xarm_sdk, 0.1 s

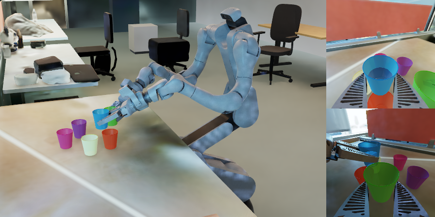R 522 44 116, 71 51 -48, 58 -81 0, 73. L 589 148 151, 82 -31 -47, -35 -94 0, 75. Base. Camera 827 1818 813, -29 -89 -34, -95 31 0
right.set_servo_cartesian([521.8, 44.1, 116.3, -179.9, -61.5, 35.6])
right.set_gripper_position(514)
left.set_servo_cartesian([589.0, 148.3, 150.7, 179.6, -61.8, -20.1])
left.set_gripper_position(533)
base.move(0.0, 0.0, 0.0)

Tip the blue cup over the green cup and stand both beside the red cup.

right.set_servo_cartesian([532.2, 49.3, 117.0, -179.8, -61.6, 35.6])
right.set_gripper_position(434)
left.set_servo_cartesian([589.2, 151.0, 149.9, 179.5, -61.8, -20.0])
left.set_gripper_position(457)
base.move(0.0, 0.1, 0.0)
